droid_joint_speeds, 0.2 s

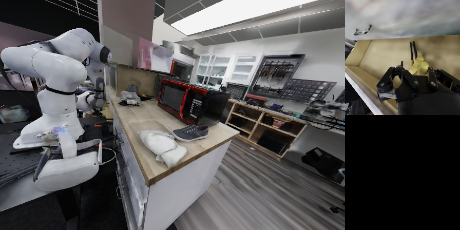R joints 55 54 18 -123 -144 130 16, 518 -193 -223, 50 -54 -68, -86 -24 -44, 65. Camera -663 -128 317, 69 -62 -36, -60 -78 19

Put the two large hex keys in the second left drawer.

[-0.01, -0.43, 0.12, -0.45, 0.16, -0.03, 0.03, 0.25]
